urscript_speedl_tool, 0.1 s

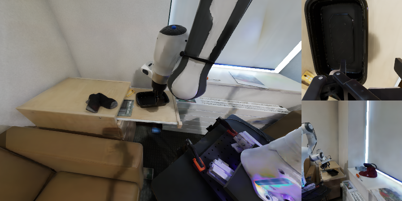R 47 336 431, -4 94 34, 18 34 -92, 79. Camera 409, 4 64 77, 100 -6 0

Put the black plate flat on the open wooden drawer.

speedl(in_tool([0.002, 0.003, 0.005, -0.02, -0.02, 0.00]), a=5)
rq_move(0)
